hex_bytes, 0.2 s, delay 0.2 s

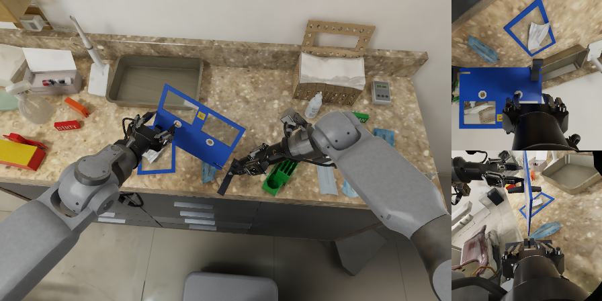R 23 721 287, -75 66 -4, 32 42 85, 28. L -163 626 395, 28 50 82, -87 -23 44, 59. Camera 821, 0 90 43, 100 0 0

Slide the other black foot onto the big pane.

82E8088238098107FCFFF800800800800800800CA8
